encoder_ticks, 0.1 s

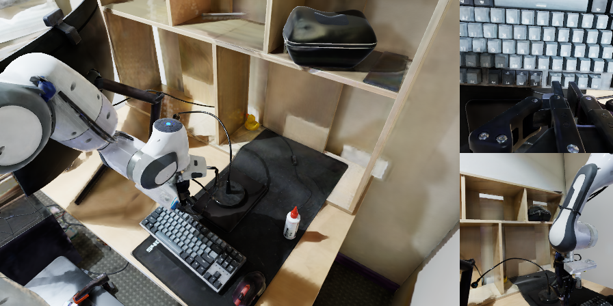R joints 11 11 -7 -142 7 155 2, 480 35 99, 2 3 -100, 9 100 3, 13. Camera 66 -426 886, 61 41 -68, 55 -83 0
2171,2174,1971,429,2126,3807,2072,13

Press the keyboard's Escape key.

2215,2187,1977,471,2092,3761,2171,0
